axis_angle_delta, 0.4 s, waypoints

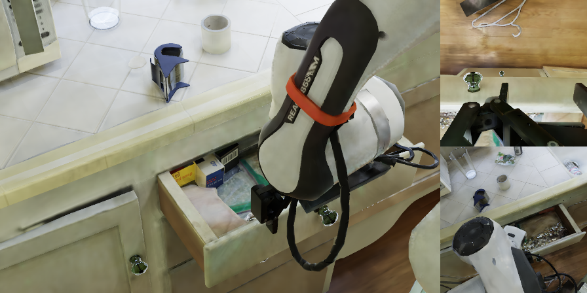R 281 -106 -53, -3 1 -100, 44 90 -1, 75. Camera 40 468 757, 37 -57 -73, -84 -55 0

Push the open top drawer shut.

position: 0.2 -0.4 -6.2; rotation: -0.37 -0.92 -0.09 5.5
